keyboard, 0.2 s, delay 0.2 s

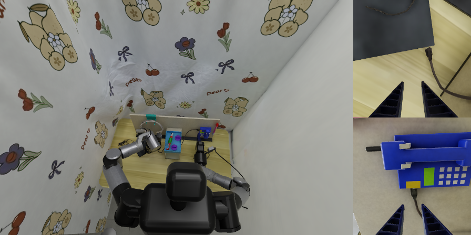R 194 1235 604, 7 1 100, -1 100 -1, 28. L -152 1338 508, -8 98 16, 90 0 44, 29. Camera 1413, 2 85 52, 100 -2 0

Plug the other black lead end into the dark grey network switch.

R> a1 r2 s8
